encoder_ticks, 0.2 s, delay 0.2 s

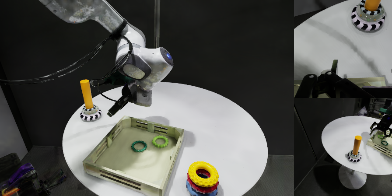R joints 14 35 -19 -106 51 108 34, 558 105 110, -23 61 -76, 93 36 1, 88. Camera 175 -487 548, 61 63 -48, 72 -70 0
2205,2449,1831,838,2633,3281,2435,88

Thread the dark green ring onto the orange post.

2140,2494,1807,887,2590,3232,2383,88
